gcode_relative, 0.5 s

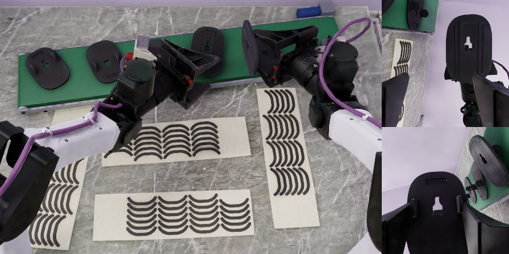R 488 -154 184, 82 52 -24, -26 -3 -96, 65. L 433 -45 158, 71 -66 -24, 19 -16 97, 85. Camera 2 -5 863, 39 -1 -92, 3 -100 2

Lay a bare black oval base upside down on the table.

T1 G91 G1 X-1.0 Y8.3 Z0.5 A0.4 B0.0 C0.7 S49.2
T2 G91 G1 X-1.6 Y-7.0 Z1.7 A-4.4 B1.0 C0.2 S86.0
